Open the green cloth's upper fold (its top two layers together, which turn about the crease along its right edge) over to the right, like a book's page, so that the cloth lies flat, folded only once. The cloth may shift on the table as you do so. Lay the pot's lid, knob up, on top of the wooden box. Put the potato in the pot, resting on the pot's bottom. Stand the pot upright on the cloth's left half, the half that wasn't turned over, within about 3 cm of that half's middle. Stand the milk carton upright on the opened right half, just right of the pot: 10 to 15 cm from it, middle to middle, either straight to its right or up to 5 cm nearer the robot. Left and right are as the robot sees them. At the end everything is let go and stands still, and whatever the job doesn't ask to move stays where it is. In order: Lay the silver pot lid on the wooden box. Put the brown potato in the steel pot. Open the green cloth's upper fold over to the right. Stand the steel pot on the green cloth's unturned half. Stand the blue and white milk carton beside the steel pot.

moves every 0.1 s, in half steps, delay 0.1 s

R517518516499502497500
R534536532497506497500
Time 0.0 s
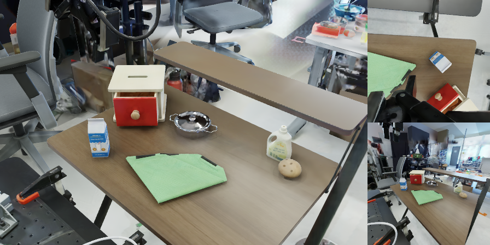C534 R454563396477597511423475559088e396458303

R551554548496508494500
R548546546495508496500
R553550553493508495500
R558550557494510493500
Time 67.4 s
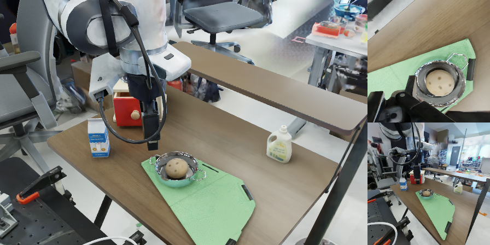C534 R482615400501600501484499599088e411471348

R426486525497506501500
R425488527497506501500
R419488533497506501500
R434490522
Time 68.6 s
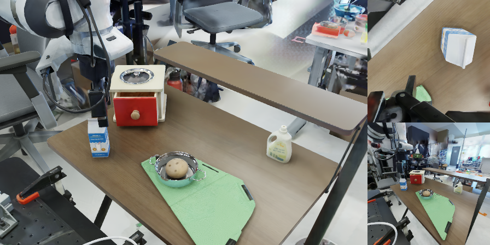C534 R455613418500600501489499599088e401470349

R473506506
R475506507
R480506507
R479508508
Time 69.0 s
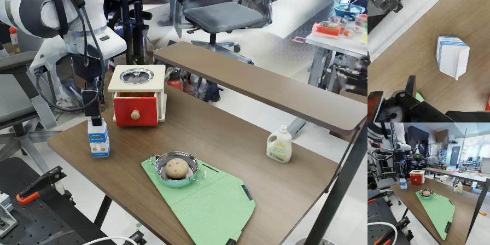C534 R451614420499600501489498599088e400470349

R481508509
R486508507
R491508505
R496508500
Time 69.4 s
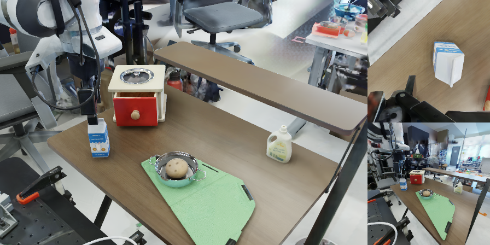C534 R449614421499600502489498599088e400470349

R498508499
R498508499
R500506500
hold
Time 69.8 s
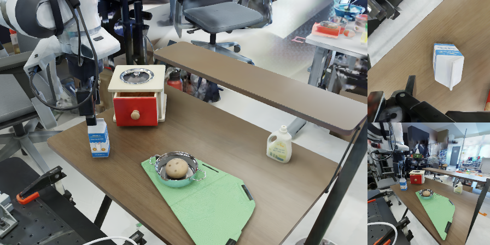C534 R448614421499600501490499600088e399470350

hold
hold
hold
hold
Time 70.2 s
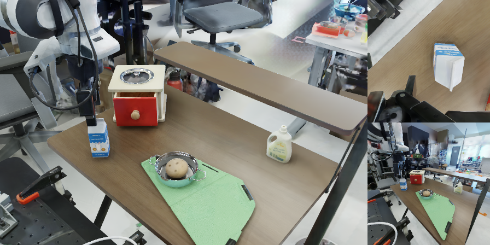C534 R448615421500600500490500600088e399471350

hold
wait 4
R500516500500504500467
R500532500500506500467
R500544500500506500470
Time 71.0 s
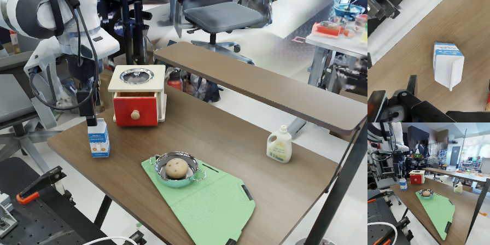C534 R448615421500600500490500600081e399471351

R497550501499508502480
R497546503499506502489
R497540507
R498532510502504501500
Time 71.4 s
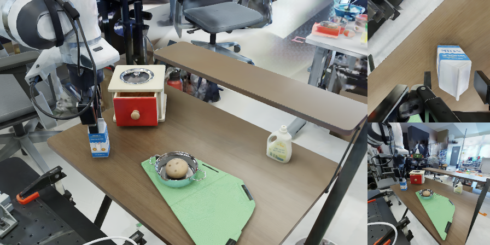C534 R448621420501600499493501600055e399473354

R498530510504504502500
R496528509503504503500
R497528507
R499522508
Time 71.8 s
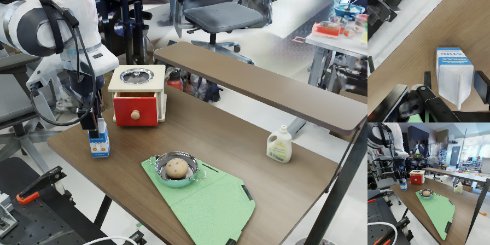C534 R448624421501600499496501600055e399475357

R499516508
R499512508
R497508507
R497508507
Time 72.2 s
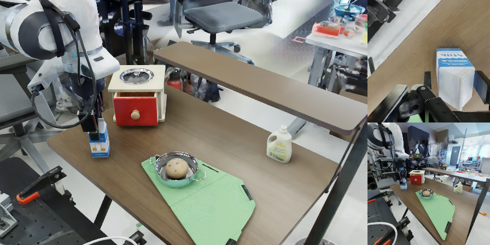C534 R448625421501600499496501600055e399476358

R498506506
R499506502
hold
hold
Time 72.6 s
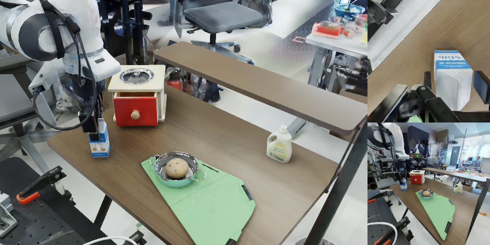C534 R448626422500600500496500600055e399477359

hold
hold
hold
R500498500500502500460
R500498500500502500460
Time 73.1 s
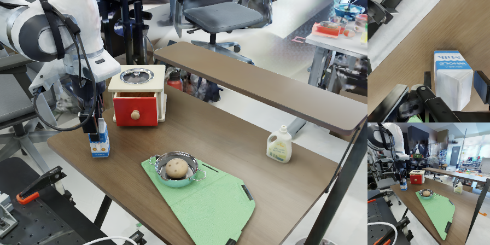C534 R448627422500600500496500600054e399477359

R500498500500502500460
R500498500500502500460
R499498497500502500463
R499498497500502500463
